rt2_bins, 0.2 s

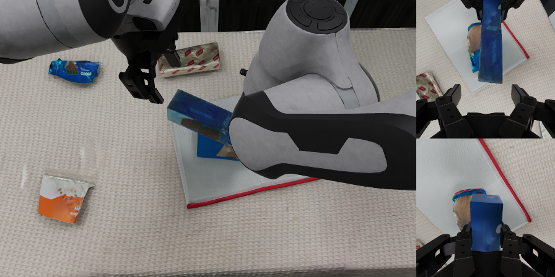R 403 -76 146, 2 15 -99, -92 38 4, 34. L 472 69 217, -12 -29 -95, -93 36 0, 72. Camera 82 -1 824, 41 0 -91, -1 -100 0

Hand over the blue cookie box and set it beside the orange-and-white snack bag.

0 132 136 128 128 128 128 255 128 128 128 128 128 128 40
